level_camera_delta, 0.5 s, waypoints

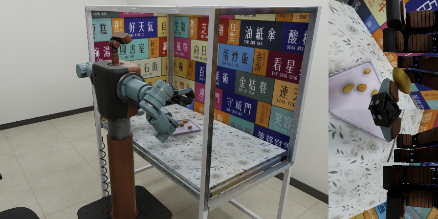R 140 624 1787, 20 97 -11, -97 18 -16, 5, tips -69 -82 98, -68 -96 102, -43 -100 95, -14 -81 62, 5 -92 52. L 84 653 1967, 45 84 32, 79 -54 30, 16, tips -70 83 98, -71 112 106, -45 114 102, -12 83 62, 8 92 53. Camera 851, 0 34 94, 100 0 0

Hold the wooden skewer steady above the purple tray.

R500500500500500500497t501500500m500500500r500500500l500500500 L500500500500500500494t500500500i500500500m500500500r500500499l500500500
